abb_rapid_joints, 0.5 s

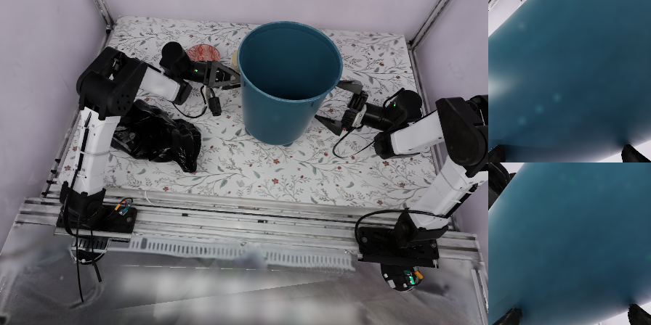R joints 11 108 31 82 -64 -47, 327 -184 159, 27 96 3, 58 -19 79, 93. L joints -24 140 79 80 78 109, 384 47 148, -22 -97 8, 59 -19 -79, 94. Camera -155 4 768, 42 2 -91, 8 -100 2
T_ROB_R: MoveAbsJ [10.7,108.1,30.9,82.0,-64.2,-46.8], vmax, fine, tool0;
T_ROB_R: g_MoveTo 93.1;
T_ROB_L: MoveAbsJ [-24.0,139.5,78.9,79.7,77.5,108.7], vmax, fine, tool0;
T_ROB_L: g_MoveTo 94.2;

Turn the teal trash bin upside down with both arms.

T_ROB_R: MoveAbsJ [15.3,93.6,34.3,66.6,-63.6,-34.1], vmax, fine, tool0;
T_ROB_R: g_MoveTo 94.0;
T_ROB_L: MoveAbsJ [-29.3,125.8,72.8,71.7,75.1,98.3], vmax, fine, tool0;
T_ROB_L: g_MoveTo 94.0;
